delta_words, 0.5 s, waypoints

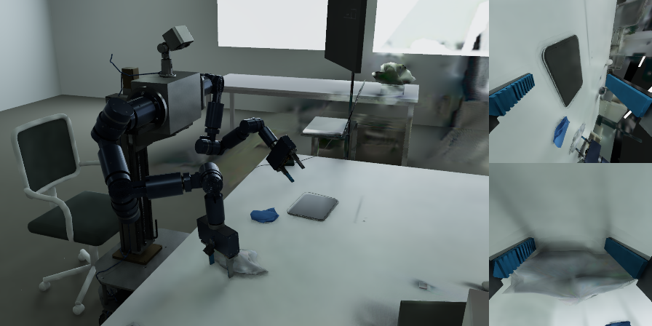R -77 836 1293, 7 100 7, -65 -1 76, 92. L 235 748 1914, 56 58 -59, 39 -81 -43, 92. Camera 852, 0 34 94, 100 0 0

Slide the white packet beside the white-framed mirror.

R right 28 up 1 away 25 tipaway 0
